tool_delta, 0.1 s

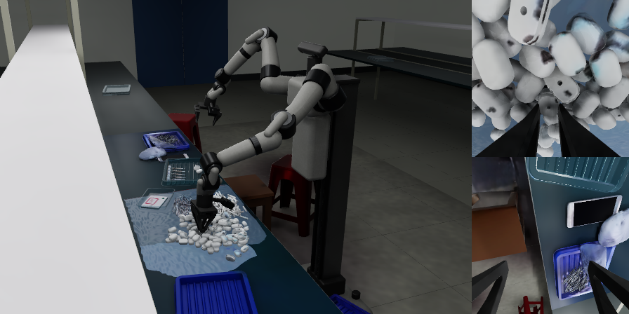R -155 635 2249, -25 97 5, -94 -22 -25, 84. L -120 791 1435, -11 99 -5, 42 0 -91, 19. Camera 824, 0 34 94, 100 0 0

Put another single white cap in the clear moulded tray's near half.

R500500500500500500501 L502500503500500500481
